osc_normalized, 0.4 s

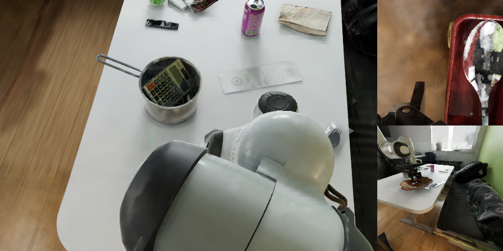R 547 34 47, 5 -6 -100, -26 96 -7, 88. Camera 133 -4 959, 42 26 -87, 53 -85 1

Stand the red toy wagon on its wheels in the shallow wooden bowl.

[-0.002, 0.000, 0.212, 0.000, 0.000, 0.000, -1.00]
